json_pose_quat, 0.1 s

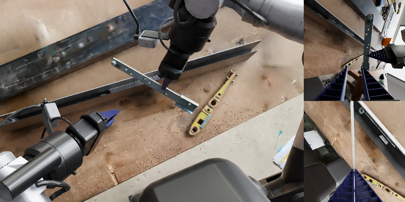R 338 -98 181, -28 51 -81, 56 -60 -57, 4. L 304 54 236, 34 -62 -70, 34 -62 71, 32. Camera 189 -1 891, 17 -7 -98, -38 -92 0
{"right": {"position": [0.338, -0.098, 0.181], "rotation": [0.301, -0.893, -0.330, 0.048], "gripper": 0.004}, "left": {"position": [0.304, 0.054, 0.236], "rotation": [0.372, 0.894, 0.229, 0.097], "gripper": 0.032}}

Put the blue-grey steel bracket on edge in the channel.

{"right": {"position": [0.351, -0.156, 0.158], "rotation": [0.213, -0.871, -0.442, 0.007], "gripper": 0.000}}
